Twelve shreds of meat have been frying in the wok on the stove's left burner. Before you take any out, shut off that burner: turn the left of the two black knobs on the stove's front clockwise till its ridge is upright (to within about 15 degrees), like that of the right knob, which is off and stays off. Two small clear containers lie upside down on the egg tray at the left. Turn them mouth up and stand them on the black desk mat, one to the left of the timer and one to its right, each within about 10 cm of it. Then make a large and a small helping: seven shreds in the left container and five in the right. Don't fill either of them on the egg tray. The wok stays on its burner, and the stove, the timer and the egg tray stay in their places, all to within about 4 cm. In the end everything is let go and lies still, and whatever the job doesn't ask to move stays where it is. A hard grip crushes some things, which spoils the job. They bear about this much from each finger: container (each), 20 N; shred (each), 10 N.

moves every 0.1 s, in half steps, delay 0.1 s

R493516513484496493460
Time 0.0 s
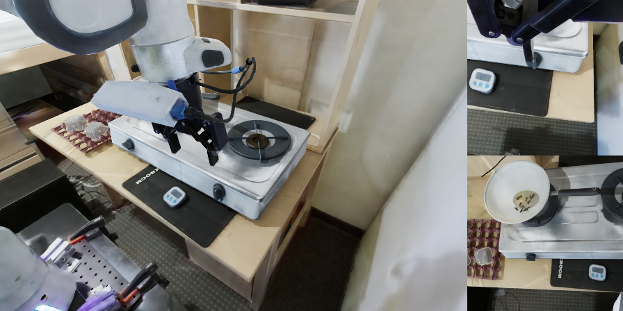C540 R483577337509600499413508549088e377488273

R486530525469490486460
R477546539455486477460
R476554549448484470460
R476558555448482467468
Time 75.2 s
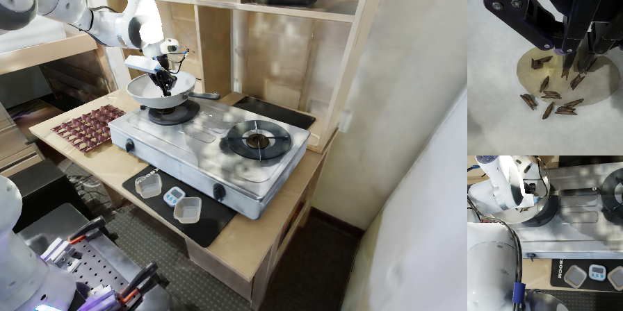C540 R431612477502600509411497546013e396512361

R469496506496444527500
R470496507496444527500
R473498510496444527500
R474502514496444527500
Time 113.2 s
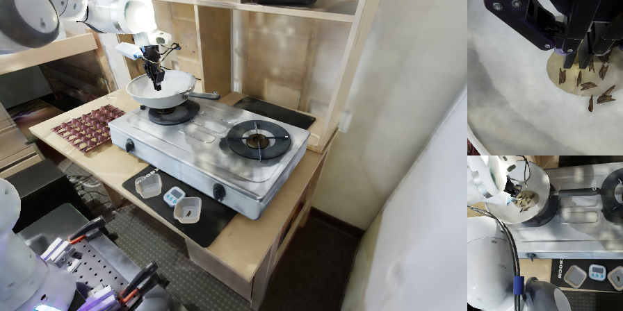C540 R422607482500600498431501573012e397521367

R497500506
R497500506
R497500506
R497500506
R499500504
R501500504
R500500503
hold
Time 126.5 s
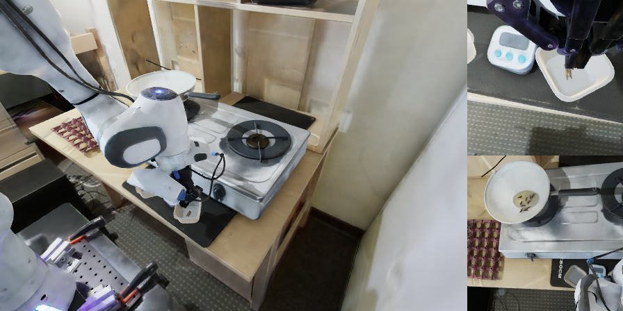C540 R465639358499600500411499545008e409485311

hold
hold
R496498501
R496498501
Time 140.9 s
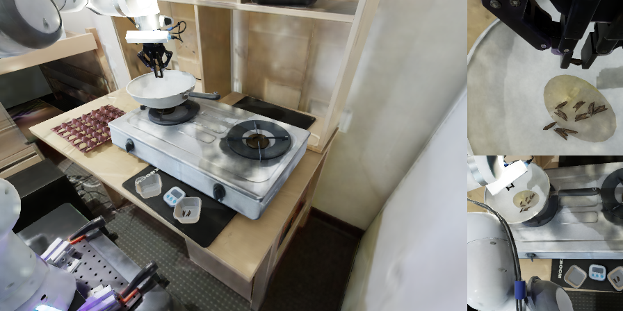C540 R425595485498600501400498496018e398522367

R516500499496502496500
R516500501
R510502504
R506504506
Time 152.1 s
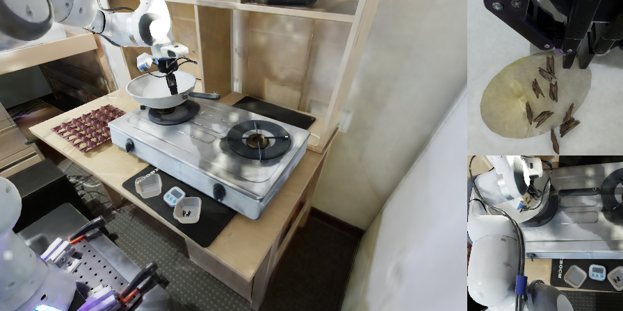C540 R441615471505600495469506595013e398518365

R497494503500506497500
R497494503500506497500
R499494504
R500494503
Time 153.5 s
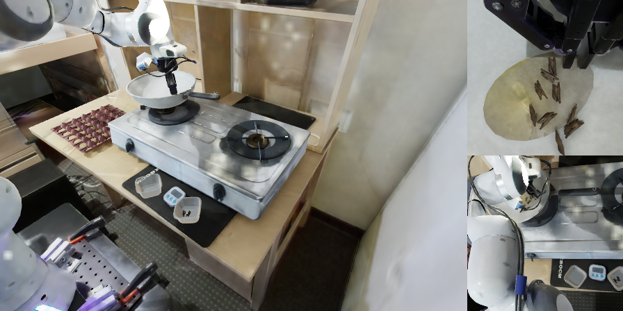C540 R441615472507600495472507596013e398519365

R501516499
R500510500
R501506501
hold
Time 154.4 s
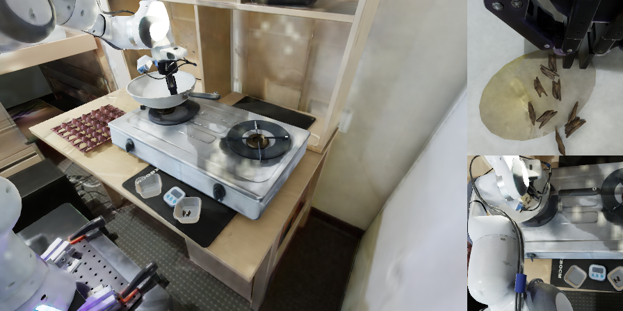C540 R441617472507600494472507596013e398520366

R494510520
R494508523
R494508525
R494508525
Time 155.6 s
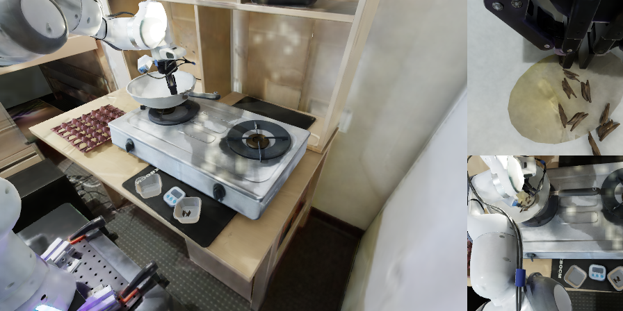C540 R439619479508600496471506596013e398526370

R484510521
R484510521
R483510523
R483510523
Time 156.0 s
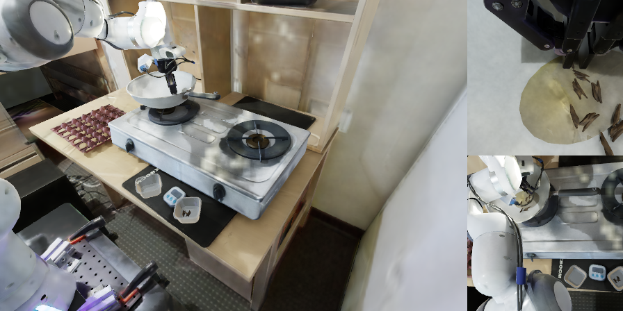C540 R438619482509600496471506596013e399529371

R484508521
R487506515497502506500
R487506510497502506500
R486482506499502507500
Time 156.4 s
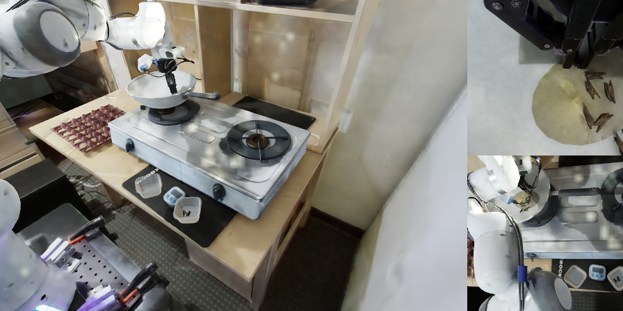C540 R438620485509600496472506596013e400533373

R486456503499500507500
R484424501501500507500
R484402499503500508500
R484392493504500510500
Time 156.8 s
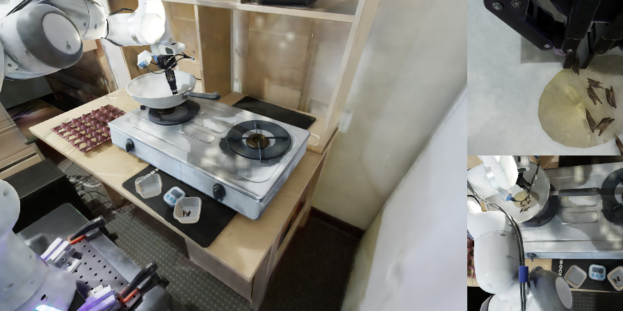C540 R438615486509600497472505596013e400533373

R486390489504500513500
R486406486503500511500
R485424484503500511500
R483448486500498511500
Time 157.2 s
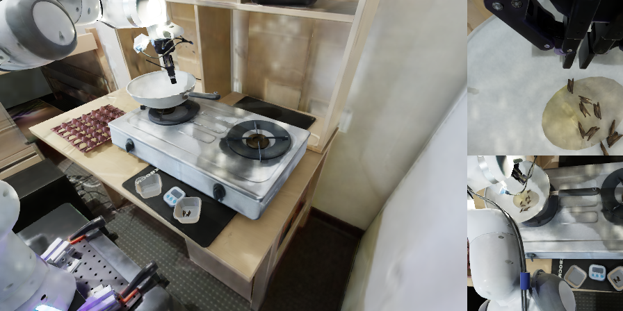C540 R438600487508600501472501596013e401528371

R480466486499498510500
R480482486497498508500
R482488487497496508500
R482490487497496508500
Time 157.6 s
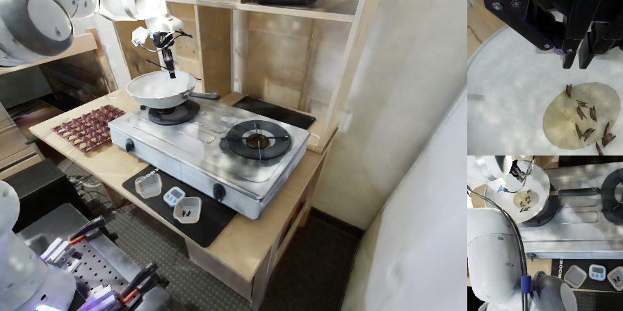C540 R438596487507600503473499596013e401526369

R482492487497496508500
R482492487497496508500
R482492487497496508500
R485490487497496508500
R490492490497498506500
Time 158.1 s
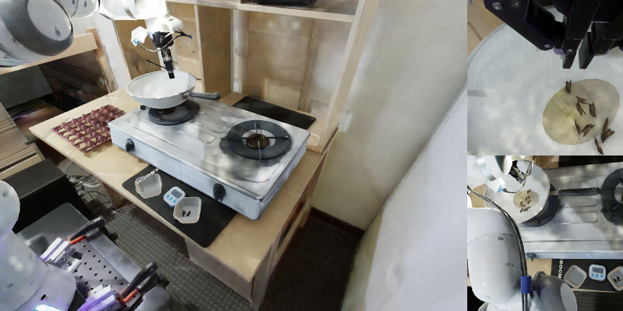C540 R437596486505600502473499596013e401526369

R496494493
R501498496
hold
R503504500
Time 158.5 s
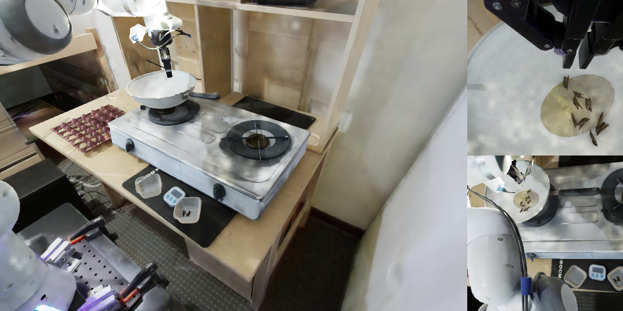C540 R436594485502600501472500596013e401525369

R503504500
R501504501
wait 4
R504528501500500497507
R510552501501502496507
R511576503500502494505
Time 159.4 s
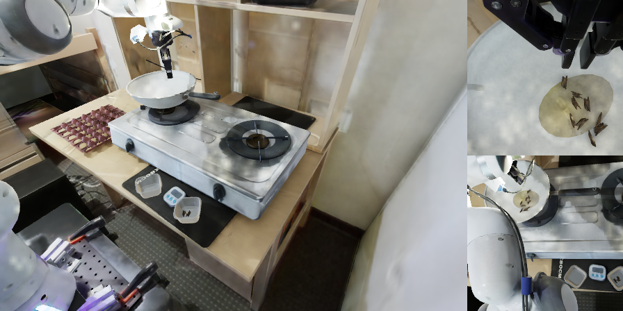C540 R436596485502600500472500596017e401525369

R516590507501502493500
R513586510503502494500
R511578511504502493500
R508562511506500494500
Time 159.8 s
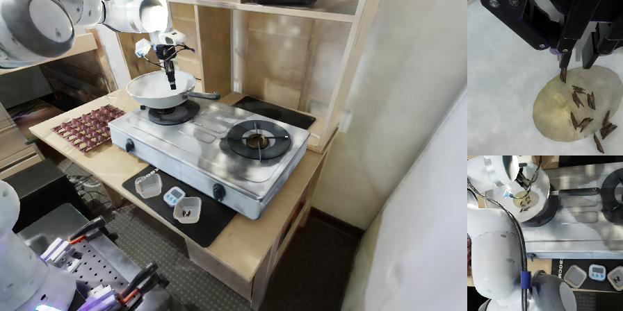C540 R438608484503600499473502596020e401527370

R504550513504500496500
R501534513504500496500
R501524513506500497500
R500514514506500497500
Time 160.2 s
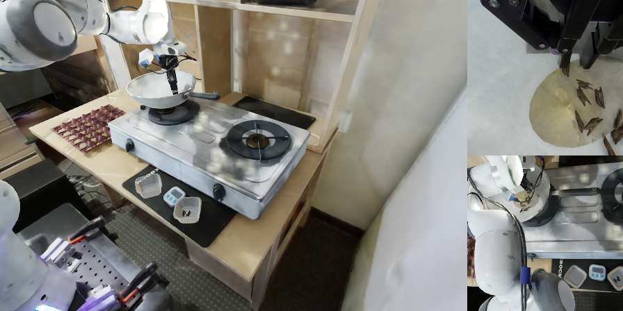C540 R439615483504600498474503596020e401529371

R499508513506500497500
R499504513
R499502513
R499502513
R499502513
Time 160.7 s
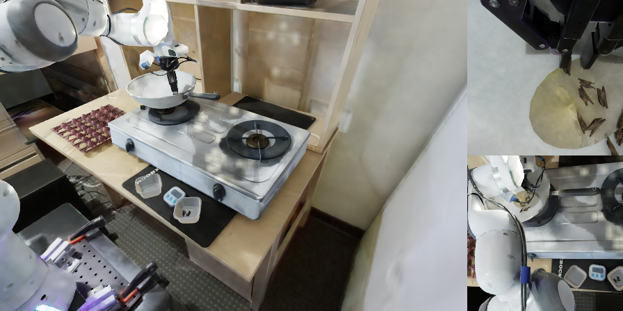C540 R439617484504600499474502596020e401529371

R497502508
R497502506
hold
hold
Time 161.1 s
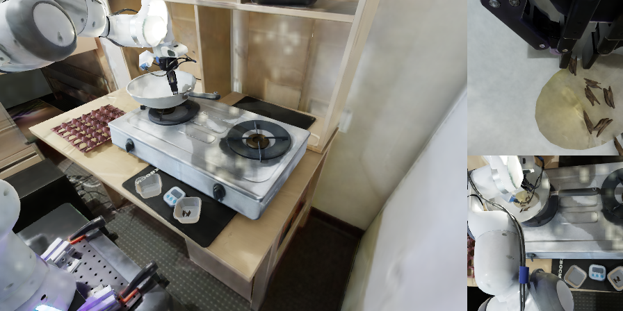C540 R439617485505600501473501596020e400529371

hold
hold
R500500500500500500494
R499500499500500500494
R500500500500500500494
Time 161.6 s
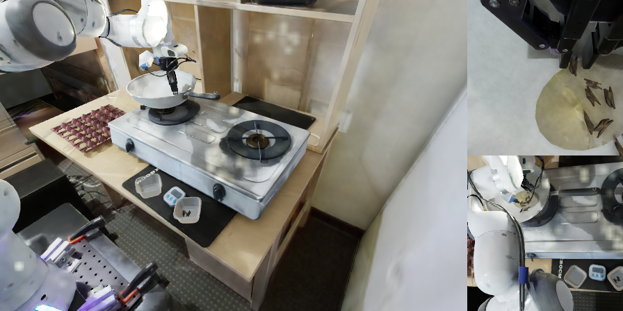C540 R439617485506600501473500596017e400529371

hold
R500498500500500500505
R499498499500500500505
hold
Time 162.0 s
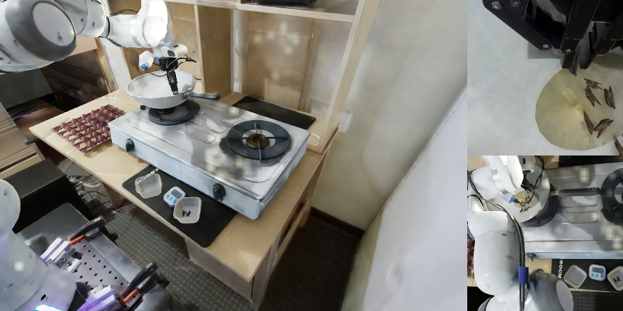C540 R439617485506600501473500596017e400529371

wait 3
R500504500
R500510500
R503516500
R501520501
R501518501500500500494
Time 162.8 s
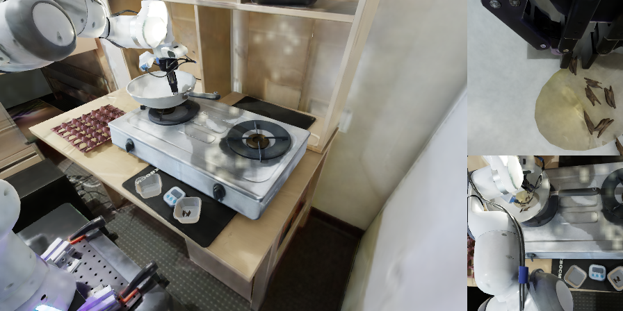C540 R439618485506600501473501596018e400529371

R500514503500500500494
R499510504
R499508504
R500506506
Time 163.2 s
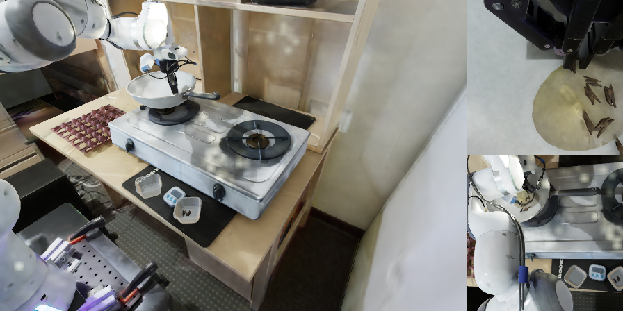C540 R439619484506600501473501596012e400529371

R500506506
R500506506
R500506506
R500504506
R500502506
R500498506
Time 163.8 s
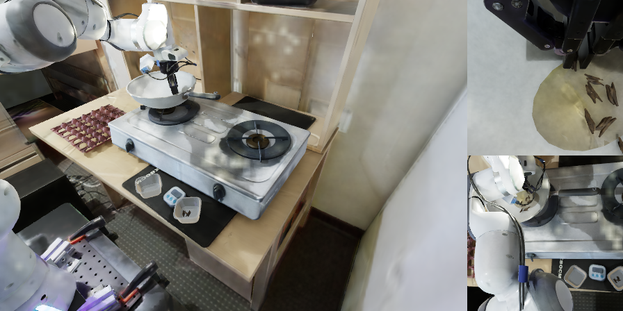C540 R439620485506600501473501596012e400530371

R500498506
hold
hold
hold
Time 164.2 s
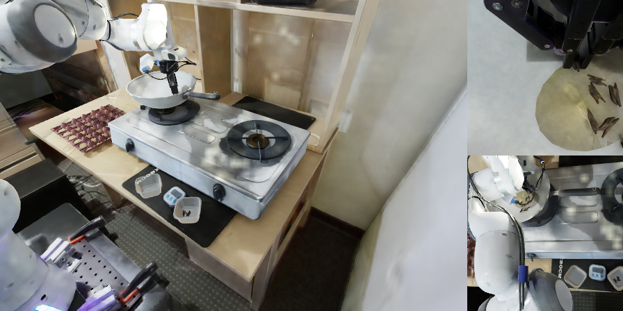C540 R439620485506600501473500596012e400530372

hold
hold
R501498496
R500498497
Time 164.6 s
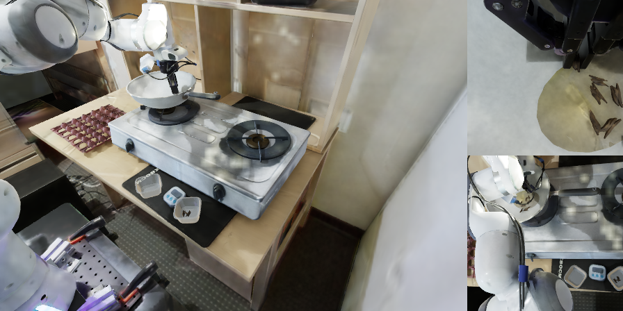C540 R439620486506600501473500596012e400531372

R499498496
R499498496
R499500496
R499498496
R499498496
R499498496
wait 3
R499498499500500500495
R499496499500500500495
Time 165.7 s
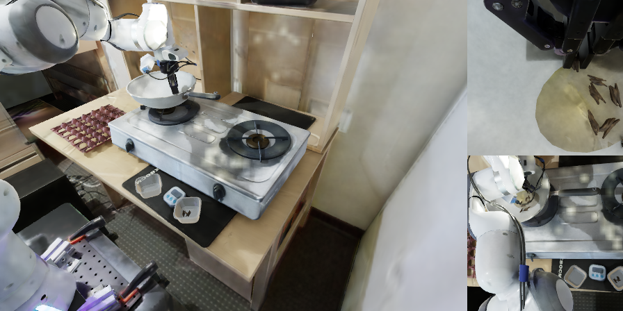C540 R439620485506600501473501596012e400531372

hold
hold
hold
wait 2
R499500499500500500507
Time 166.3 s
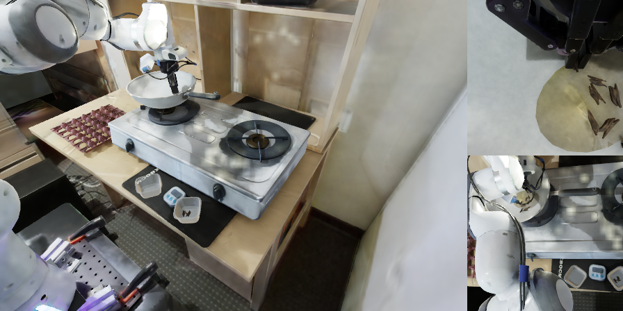C540 R439620485506600501473500596008e400531372

R501500499500500500507
R501502499499500501505
hold
hold
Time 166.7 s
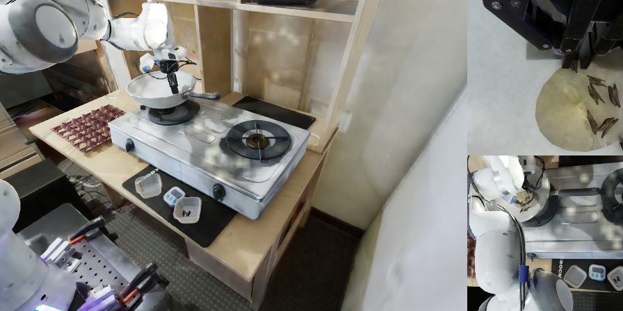C540 R439620485506600501473501596015e400530372

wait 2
R500500503
hold
R499502501500500500495
R499502501
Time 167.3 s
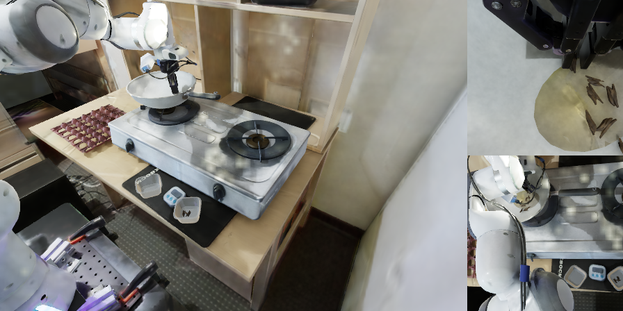C540 R439619485505600501474501596014e400530372

R499502501501500499504
R499502501501500499506
R501502501
hold
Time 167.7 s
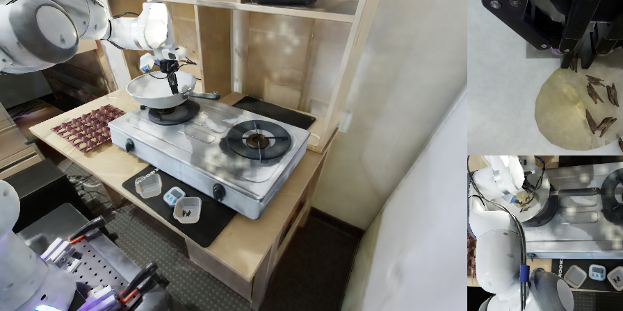C540 R439619485505600501474501596016e400530372

R501502501501500499496
hold
hold
hold
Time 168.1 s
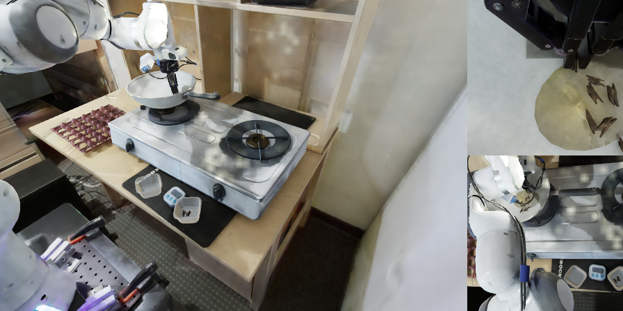C540 R439619485505600501474501596011e400530372

R501502501501500499505
R500502500501500499505
hold
R500500500
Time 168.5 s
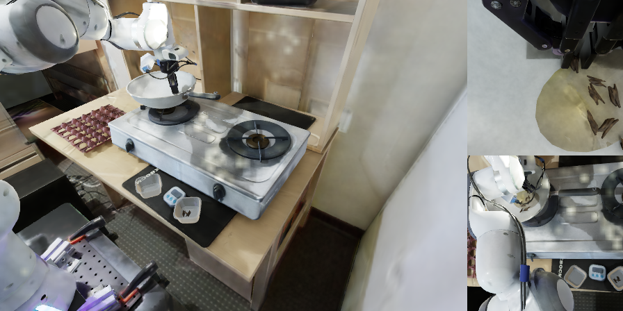C540 R439620485505600501474500596016e400530372

R499498499
hold
hold
hold
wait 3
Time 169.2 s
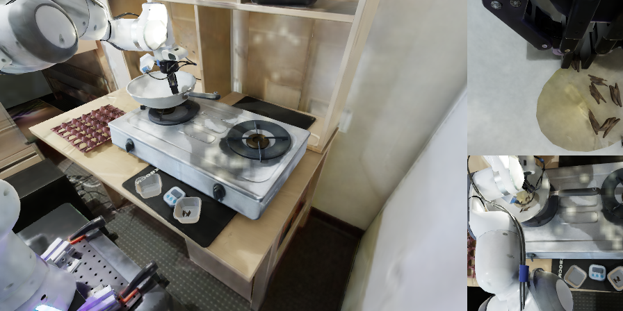C540 R439620485506600501473500596016e400530372

R500498497499500501494
R501500499499500501494
R500500497
hold
R500500497499500501508
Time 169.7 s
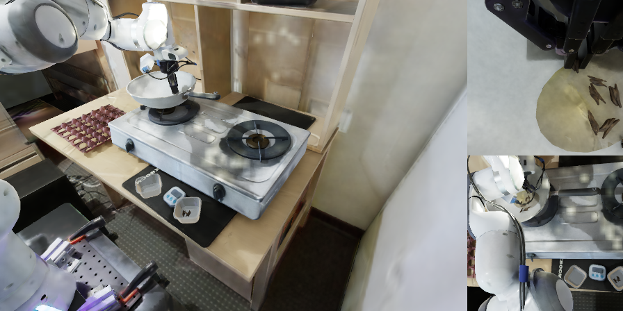C540 R439620485506600501473500596010e400530372

R500500497499500501508
R500500497499500501506
hold
hold
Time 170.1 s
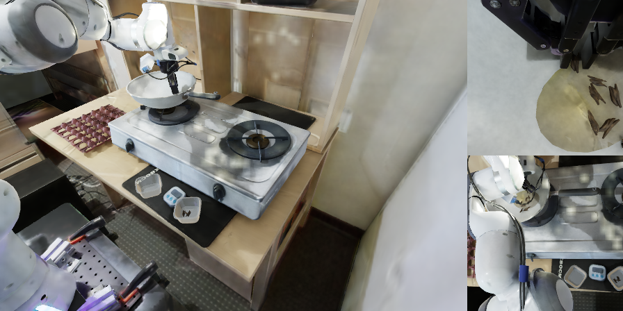C540 R439620485506600501473500596018e400530372

hold
R499500499499500501494
R499500499500500500494
R500498500500500500494
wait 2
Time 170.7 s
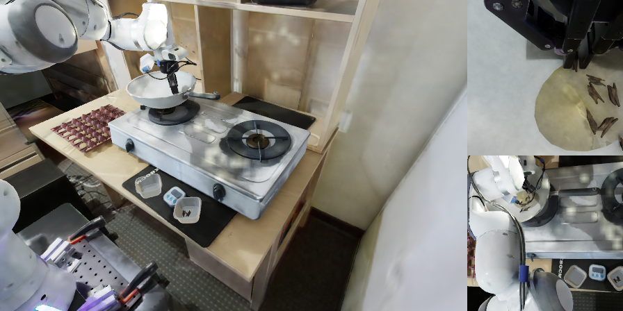C540 R439620485506600501473501596012e400530372

hold
R500500500500500500495
R501500501500500500495
hold
hold
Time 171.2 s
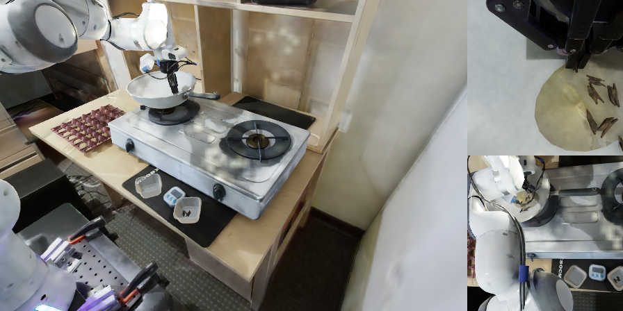C540 R439620485506600501474501596007e400530372

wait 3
R499478501
R496456501
R496426501
R499404501501500501500
R501398501501500501500
